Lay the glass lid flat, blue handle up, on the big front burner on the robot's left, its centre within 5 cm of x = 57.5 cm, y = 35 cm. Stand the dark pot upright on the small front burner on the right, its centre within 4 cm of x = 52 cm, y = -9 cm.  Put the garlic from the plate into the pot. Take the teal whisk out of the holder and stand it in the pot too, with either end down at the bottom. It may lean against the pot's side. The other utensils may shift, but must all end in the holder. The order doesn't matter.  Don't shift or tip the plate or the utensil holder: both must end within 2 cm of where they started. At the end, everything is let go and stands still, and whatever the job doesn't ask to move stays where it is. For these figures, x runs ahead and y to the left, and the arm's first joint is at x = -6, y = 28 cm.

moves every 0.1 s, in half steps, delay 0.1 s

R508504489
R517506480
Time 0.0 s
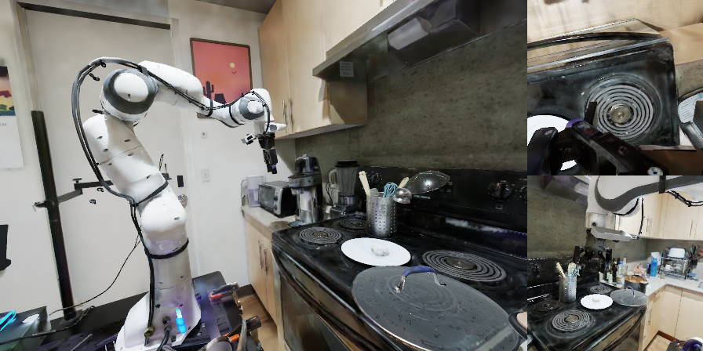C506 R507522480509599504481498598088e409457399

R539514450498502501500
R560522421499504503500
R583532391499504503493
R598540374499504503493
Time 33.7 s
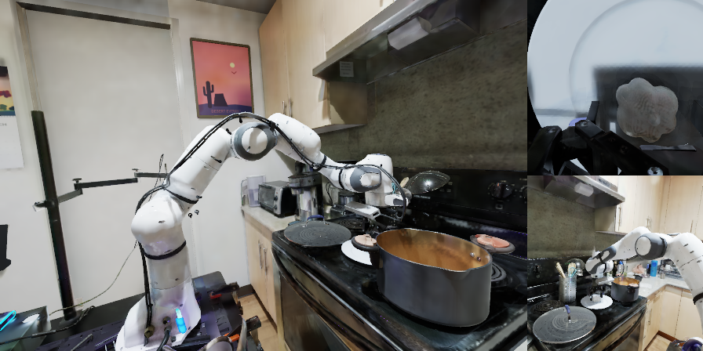C506 R598596440499600499475500597084e488489416

R504504500501500497460
R504504498501500497460
R502502499502500499460
R500502500500500500460
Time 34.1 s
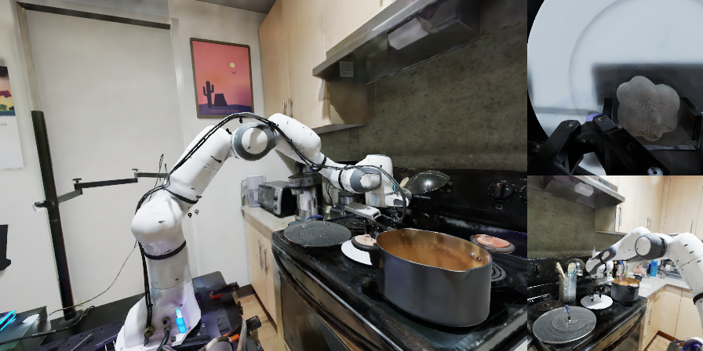C506 R599596440500600500475500597059e488489416

R500500500500500500460
R498500501500500500460
R498500501500500500460
R498490501
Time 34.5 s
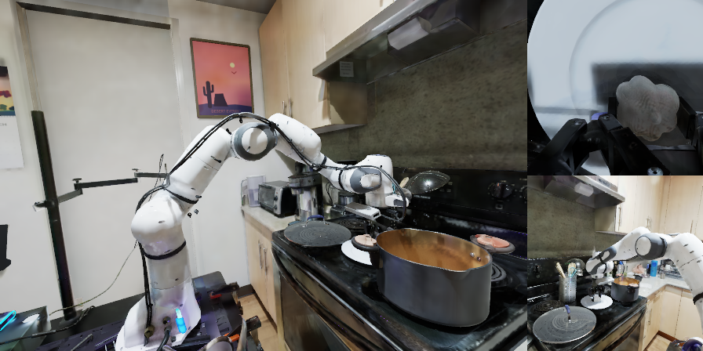C506 R599596440500600500475500597055e488489416

R498480501
R498456501
R498430501
R497422499
R493426499
R490448498
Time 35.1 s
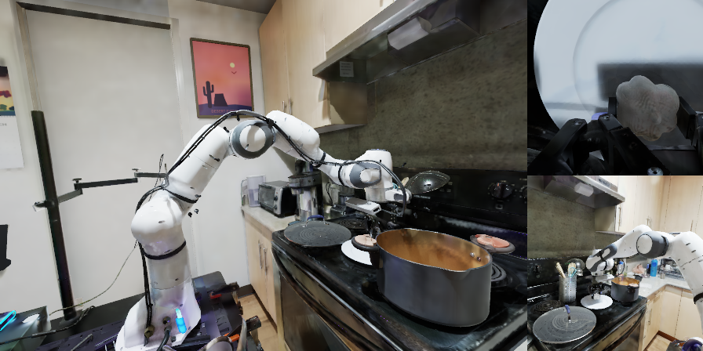C506 R600589440502600500475500597055e487487415

R489468497
R489482497
R490486498
R490486498
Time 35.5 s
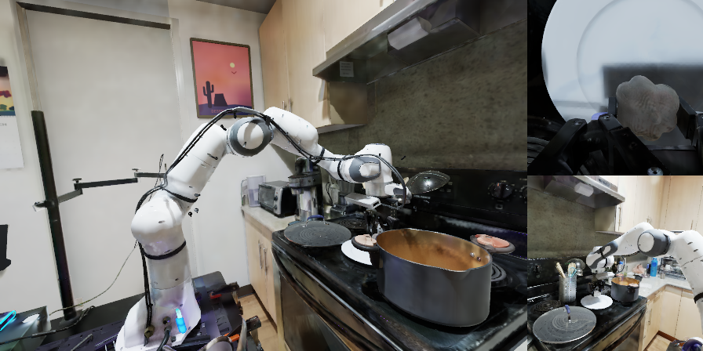C506 R600587440502600500475500597055e486486415

R490486498
R493486499
R497488499
R497492499
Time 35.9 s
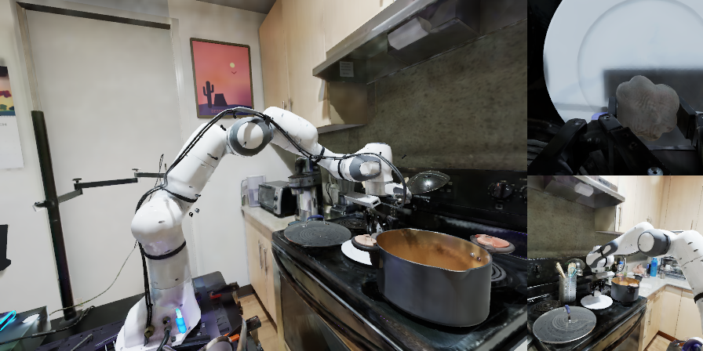C506 R599585440500600500475500597055e486486415

R500496500
hold
hold
hold
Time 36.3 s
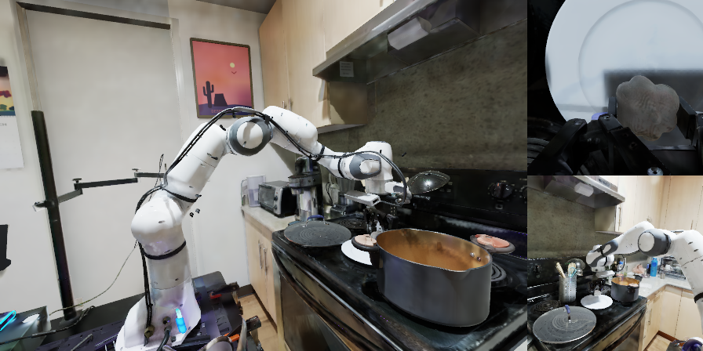C506 R599585440500600500475500597055e485485415

R500488500
R499474498
R499432494
R499394489
R497360468
R495340448
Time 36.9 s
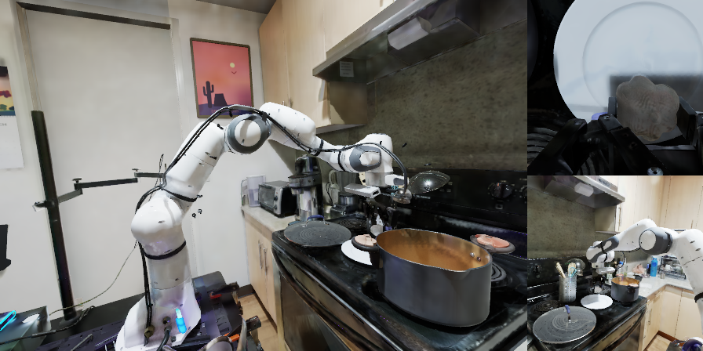C506 R599573439500600500475500597055e483483414

R492356407500490500490
R489378377500478500490
R488424348500468500490
R486460331500464500490
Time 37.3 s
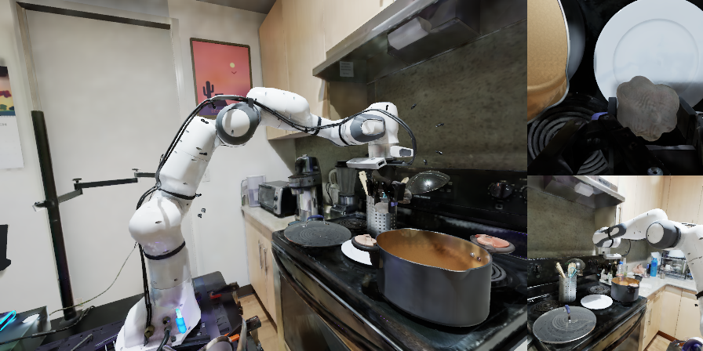C506 R597553426500600499472500596055e479478409

R483488326500462500490
R479506326500462500490
R476530334503460501490
R476546343502458499490
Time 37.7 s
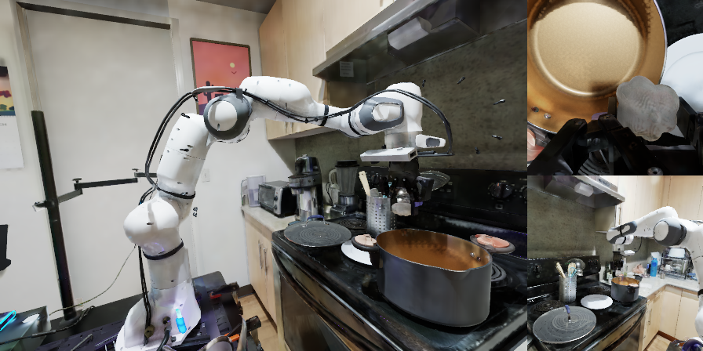C506 R595549395499600499455501589055e476475401

R483580378504468498490
R491608410503478496490
R497634452502488495490
R505650479503492494490
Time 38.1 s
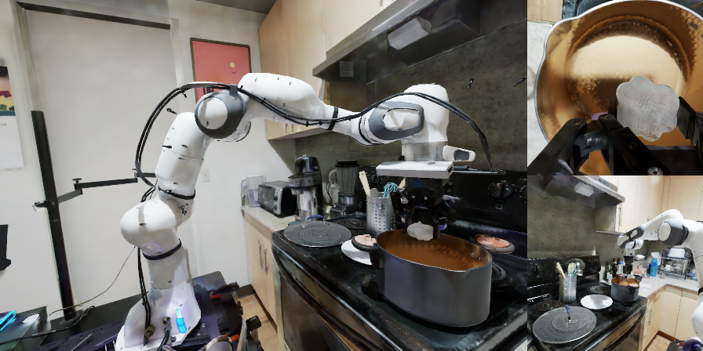C506 R592559378497600499446500584055e476475395

R508656494503494494490
R510654497503494494490
R510628497503494494490
R512602496503496494490
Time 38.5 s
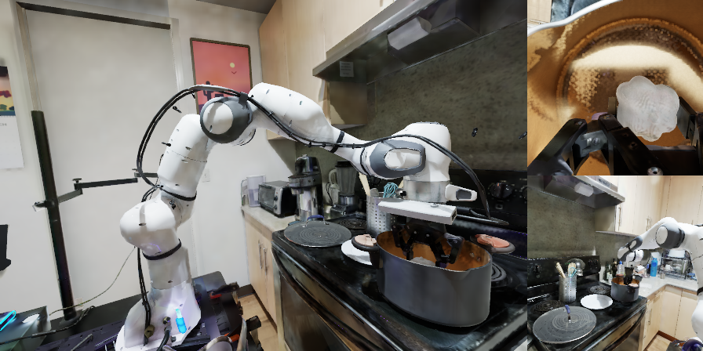C506 R591583377497600499444499583055e480479394

R512570496503496494490
R514550497503496492490
R514532497503496492490
R512520498503496492490
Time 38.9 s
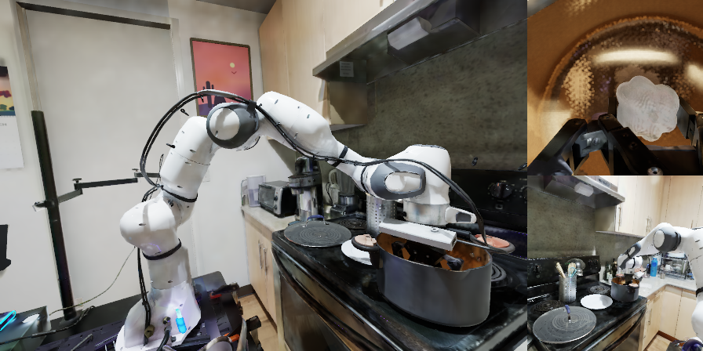C506 R591591377497600499444500583055e483481394

R512514498503496494516
R512510498503496494516
R512510498503496494516
R512510498503496494510
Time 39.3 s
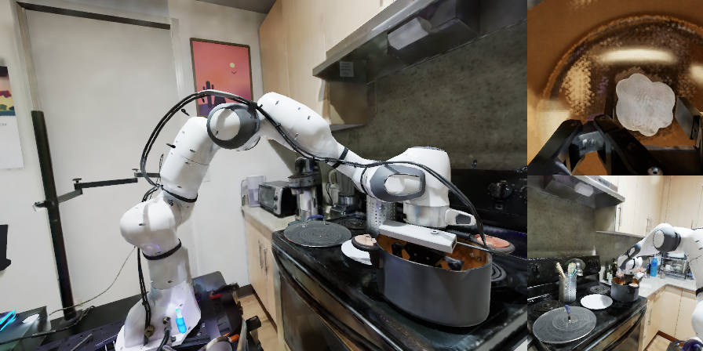C506 R591592377497600499444500583065e483482394

R510510497503498494500
R505510497
R502508499
hold
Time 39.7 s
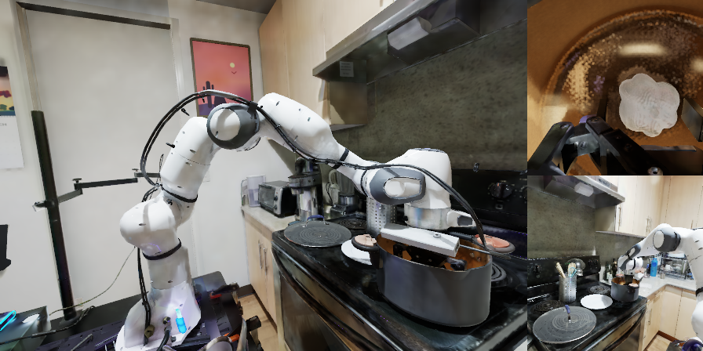C506 R593593376500600500443500582071e483482394

hold
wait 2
R500482500
R500468500
R500422500
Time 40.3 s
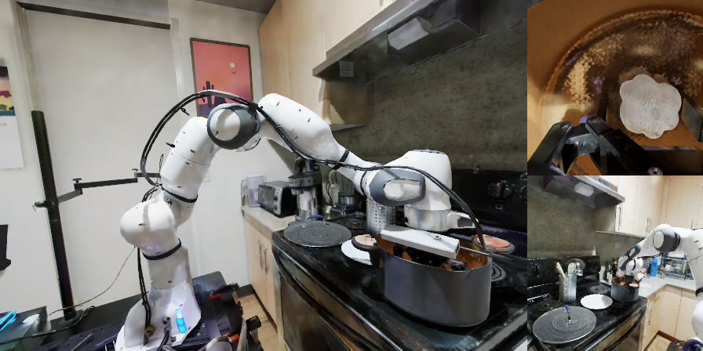C506 R593593376501600500443500582071e483481394

R498380501
R494338505
R490312512
R494316532
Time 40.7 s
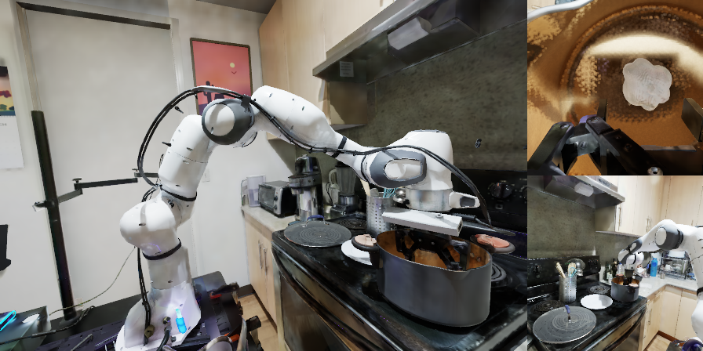C506 R595575376502600500443501582071e479478394

R498332553498500505500
R504374568503520496500
R510408574507540487500
R512436584510556481500
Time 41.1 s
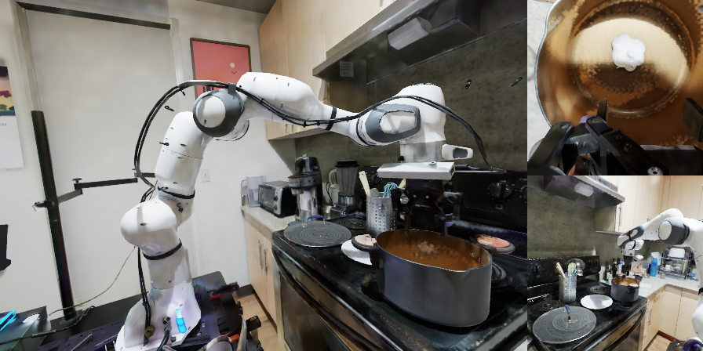C506 R597553384506600502447502585071e474473397

R514446592512564476500
R517452609512568471500
R515454623514568470500
R513454633515570469500
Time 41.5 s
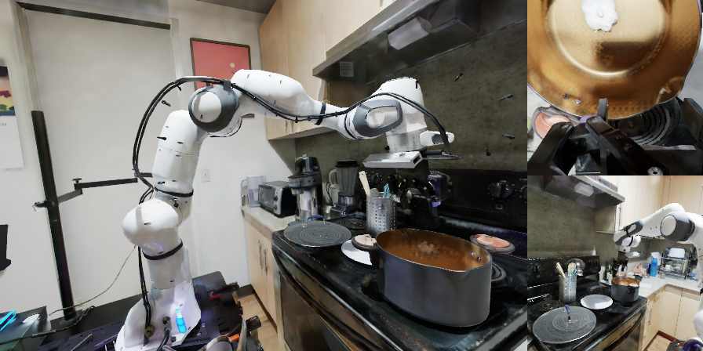C506 R603545399522597504475502597071e469469401

R512456634515570469500
R511456628513570468500
R512458622511570469500
R512462613511570469500
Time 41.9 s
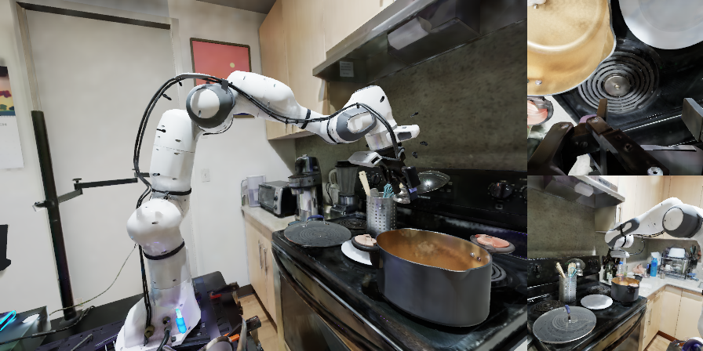C506 R608539421539592502507495600071e464467406

R515464605513568468500
R514470592512568467500
R515474585512568467500
R520478594509554475500
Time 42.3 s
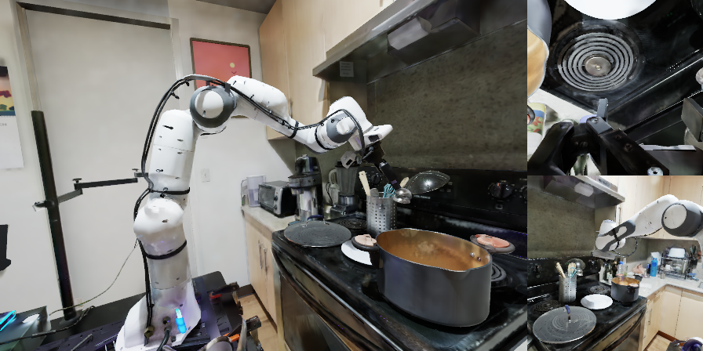C506 R611535436552585494534486593071e463466411

R529480607508540480500
R545482632502524487500
R559484647499516494500
R563492650496512497500
